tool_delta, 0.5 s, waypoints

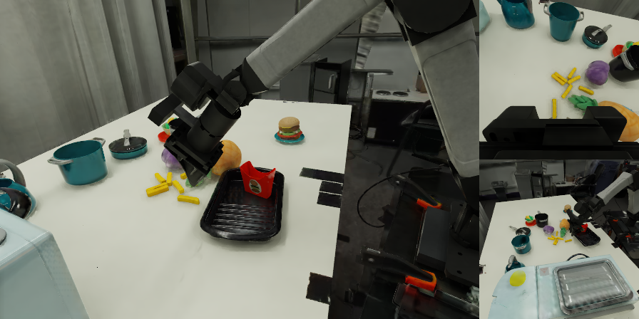R -104 316 519, -57 76 31, 33 -14 93, 29. Camera 380, -2 47 88, 100 4 0

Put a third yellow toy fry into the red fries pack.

R500490525499504495501
